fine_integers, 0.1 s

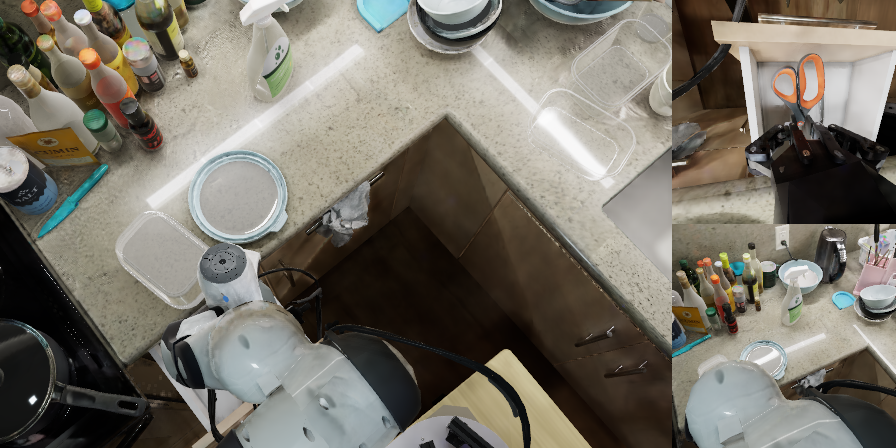R 464 14 -56, -10 13 -99, 1 99 13, 23. Camera 221 -22 1258, 22 -17 -96, -62 -78 0
46377,1443,-5593,-70,-30322,-1923,2274

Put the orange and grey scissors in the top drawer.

47955,1552,-8168,237,-31899,-1492,25
